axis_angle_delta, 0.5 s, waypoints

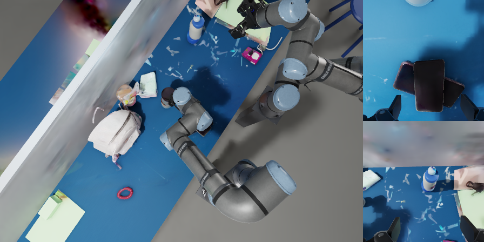R 381 -336 424, 50 0 -87, 0 -100 0, 88. L 325 42 98, -23 3 -97, -11 -99 -1, 87. Camera 268 218 1452, 7 -9 -99, -82 -57 0

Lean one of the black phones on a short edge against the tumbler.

left position: -4.1 0.4 -2.4; rotation: 0.06 0.97 -0.22 7.0; gripper: 8.7
